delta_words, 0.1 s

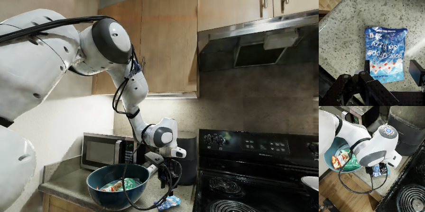R 47 360 647, -1 100 0, -51 -1 86, 63. Camera 428, 0 -7 100, 100 -3 0

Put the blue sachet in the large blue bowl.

R right 2 down 3 tipright 1 close 1
